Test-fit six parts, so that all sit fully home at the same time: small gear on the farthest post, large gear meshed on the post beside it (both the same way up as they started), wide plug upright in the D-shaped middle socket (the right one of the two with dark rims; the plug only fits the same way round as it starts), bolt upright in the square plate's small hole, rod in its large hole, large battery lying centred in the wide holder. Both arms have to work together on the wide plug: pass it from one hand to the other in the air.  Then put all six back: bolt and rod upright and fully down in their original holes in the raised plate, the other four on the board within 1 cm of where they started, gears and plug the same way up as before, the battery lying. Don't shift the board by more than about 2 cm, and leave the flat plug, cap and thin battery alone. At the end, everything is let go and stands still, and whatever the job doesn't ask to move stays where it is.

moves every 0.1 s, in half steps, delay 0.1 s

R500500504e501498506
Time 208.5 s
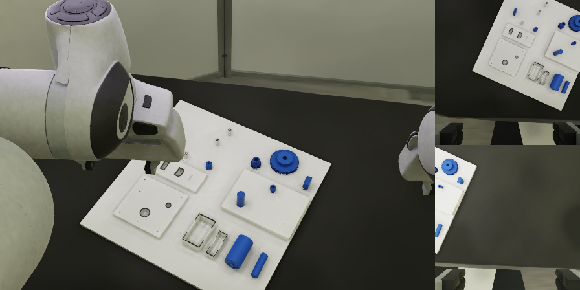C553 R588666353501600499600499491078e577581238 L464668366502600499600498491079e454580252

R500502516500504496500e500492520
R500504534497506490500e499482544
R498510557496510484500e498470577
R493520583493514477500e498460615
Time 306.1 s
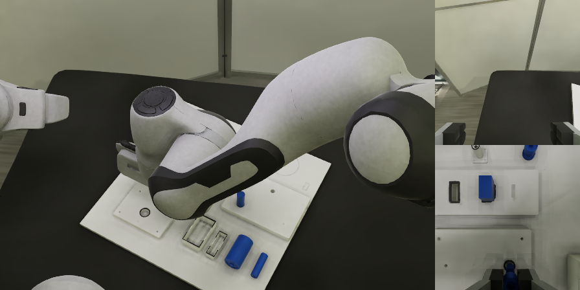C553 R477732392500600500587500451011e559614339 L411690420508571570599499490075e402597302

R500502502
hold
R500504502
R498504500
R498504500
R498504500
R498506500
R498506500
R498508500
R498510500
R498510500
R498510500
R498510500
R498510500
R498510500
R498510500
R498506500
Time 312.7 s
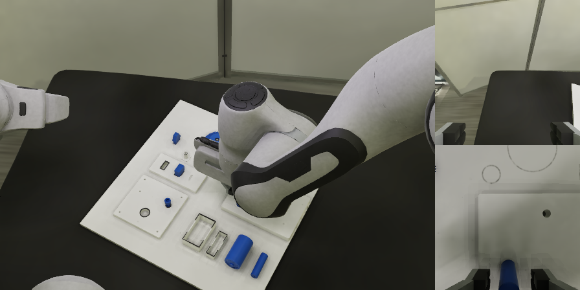C553 R514730392502600499586498450035e577602334 L411690420508571570599499490075e402597302

R496508496
R497506494
R499506494
R500502496
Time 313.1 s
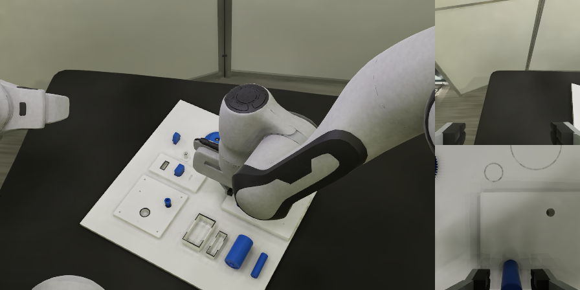C553 R513731392500600500587500450035e577602334 L411690420508571570599499490075e402597302

hold
hold
hold
R500498500500500500464
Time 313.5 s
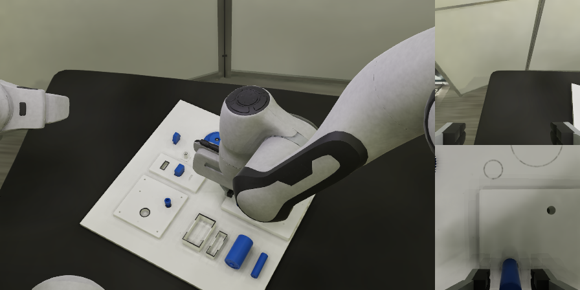C553 R513731392500600500587500450035e577602334 L411690420508571570599499490075e402597302

R500498500500500500464
R500498500500500500478
R500498500500500500484
R500498500500500500484
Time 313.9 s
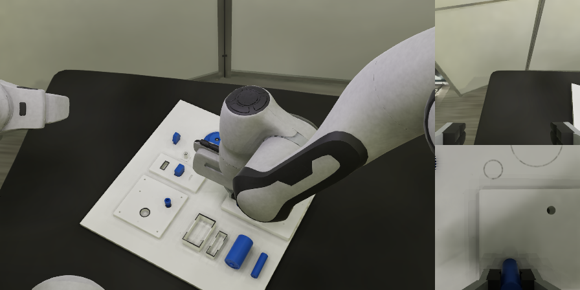C553 R513731392500600500587500450015e577602334 L411690420508571570599499490075e402597302

R500498500500500500484
R500486500
R500474500
R500464500
R500452500
R500444500
R500440500
R484438498
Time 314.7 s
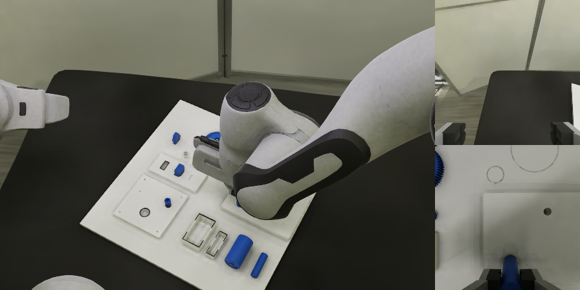C553 R513728392499600501587502451015e577600332 L411690420508571570599499490075e402597302

R469440491
R444458486493500495490
R426472484493500495490
R412486487493502495490
